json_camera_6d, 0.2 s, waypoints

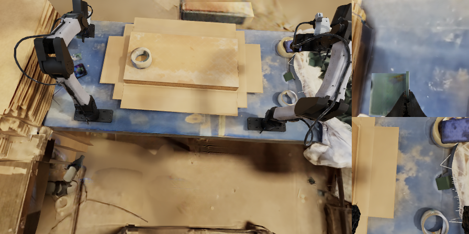R 542 -302 838, -1 -20 98, 100 4 2, 94. L -494 -458 1064, -36 -20 91, 93 3 37, 2. Camera 996, 1 -29 -96
{"right": {"position": [0.542, -0.302, 0.838], "rotation": [0.043, -0.980, -0.196, 0.999, 0.040, 0.018], "gripper": 0.094}, "left": {"position": [-0.494, -0.458, 1.064], "rotation": [0.103, -0.980, -0.172, 0.927, 0.032, 0.375], "gripper": 0.002}}

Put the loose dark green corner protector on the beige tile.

{"right": {"position": [0.542, -0.302, 0.838], "rotation": [0.043, -0.980, -0.196, 0.999, 0.040, 0.018], "gripper": 0.094}, "left": {"position": [-0.415, -0.421, 1.047], "rotation": [0.324, -0.938, -0.123, 0.931, 0.293, 0.217], "gripper": 0.000}}
